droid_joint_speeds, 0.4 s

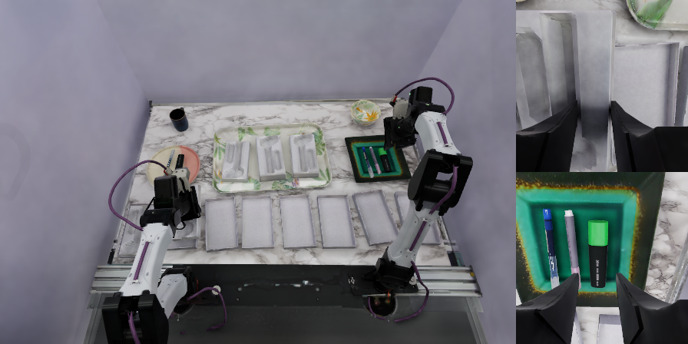R joints -16 119 103 -52 -7 -16, 446 -423 98, 40 1 -92, 2 -100 0, 39. L joints 1 56 35 -30 7 -6, 245 286 84, 61 -12 -78, 2 -99 16, 35. Camera -151 58 962, 51 1 -86, -4 -100 -3

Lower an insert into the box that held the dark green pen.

[0.00, 0.00, 0.00, 0.00, 0.00, 0.00, 0.53, 0.02, 0.02, -0.07, -0.15, 0.07, 0.07, 0.71]
